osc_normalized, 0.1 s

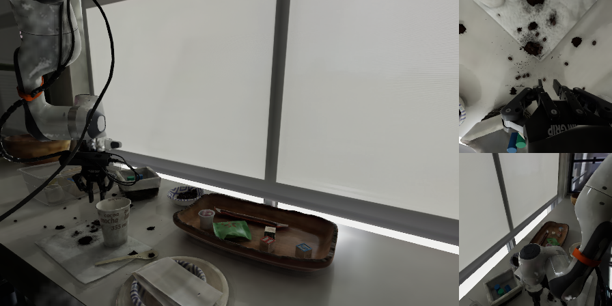R 468 334 53, 0 0 -100, -61 79 0, 32. Camera -5 -461 419, 84 49 -23, 51 -86 3

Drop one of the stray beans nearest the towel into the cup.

[0.003, 0.000, -0.001, 0.000, 0.000, 0.000, 0.27]
